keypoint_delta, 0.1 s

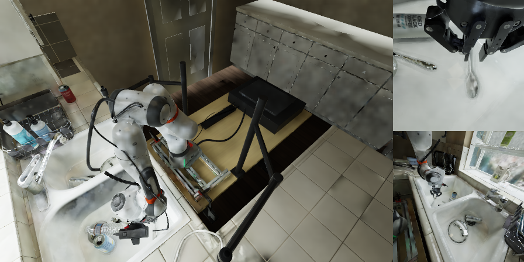R -243 1093 283, 19 98 5, 98 -19 2, 27. Camera 918, 0 77 64, 100 0 0

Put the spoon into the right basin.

R504498502496501501505500500
